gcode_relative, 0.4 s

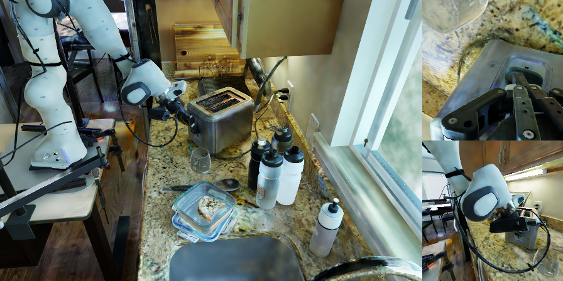R 536 -53 117, 54 -6 -84, -48 80 -36, 0. Camera 474 -1119 837, 10 80 -59, 99 -12 0

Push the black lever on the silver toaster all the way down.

G91 G1 X0.1 Y-0.1 Z-0.1 A0.0 B-0.2 C0.1 S0.0
